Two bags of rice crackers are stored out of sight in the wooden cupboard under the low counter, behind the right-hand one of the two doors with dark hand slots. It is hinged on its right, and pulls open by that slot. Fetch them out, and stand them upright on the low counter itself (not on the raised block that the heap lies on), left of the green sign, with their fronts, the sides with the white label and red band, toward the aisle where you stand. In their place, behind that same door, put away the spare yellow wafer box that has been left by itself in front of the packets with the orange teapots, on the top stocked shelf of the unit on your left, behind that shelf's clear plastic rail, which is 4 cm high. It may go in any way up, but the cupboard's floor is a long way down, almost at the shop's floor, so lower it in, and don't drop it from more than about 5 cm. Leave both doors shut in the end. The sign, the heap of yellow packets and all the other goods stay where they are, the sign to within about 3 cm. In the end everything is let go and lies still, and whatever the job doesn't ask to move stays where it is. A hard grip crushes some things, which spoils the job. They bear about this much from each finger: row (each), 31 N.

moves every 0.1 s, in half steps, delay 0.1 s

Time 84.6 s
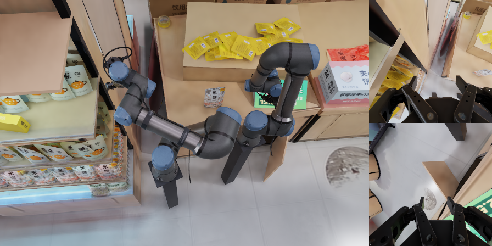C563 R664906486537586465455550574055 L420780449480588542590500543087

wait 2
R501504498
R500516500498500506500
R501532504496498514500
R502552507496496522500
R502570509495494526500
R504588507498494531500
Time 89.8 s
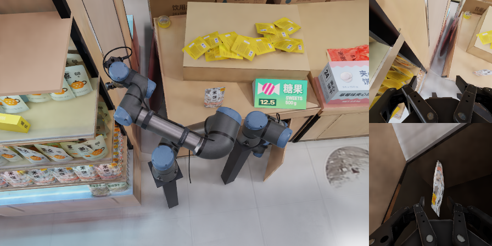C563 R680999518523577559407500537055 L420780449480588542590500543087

hold
hold
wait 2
R504504509499498504500
R507506521498496506500
R512506530498494508500
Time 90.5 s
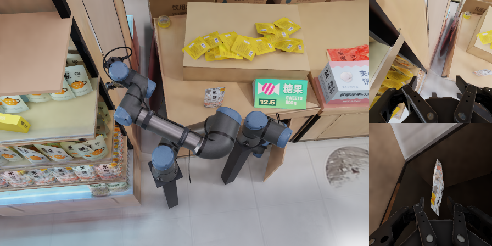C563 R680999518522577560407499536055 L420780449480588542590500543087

R513504535500492508500
R516504533500492508500
R514504533500492508500
R511506528498494508500
R512502526498494506500
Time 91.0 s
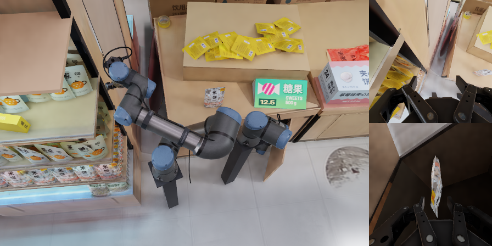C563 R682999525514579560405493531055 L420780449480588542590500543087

R510502524501496504484
R508502523501496504484
R504504522500496506485
R504504518498494506500
R504502516499496504500
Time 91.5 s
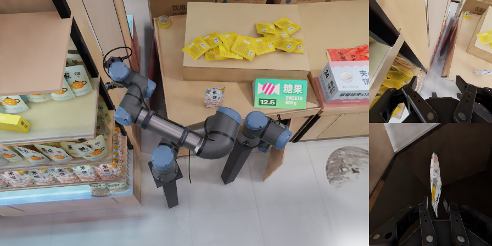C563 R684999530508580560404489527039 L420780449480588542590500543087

R503502513499496504500
R501504511
R503504511499496504500
R503504511
R501502511
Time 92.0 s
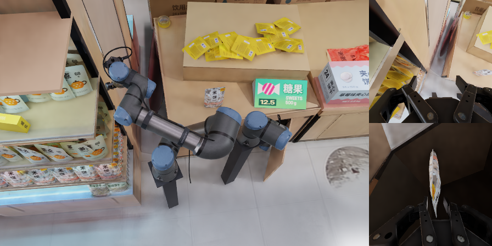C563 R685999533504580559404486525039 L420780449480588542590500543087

R502500509501498502500
R502502507
R502502507
R500502506
R501502504499498502500
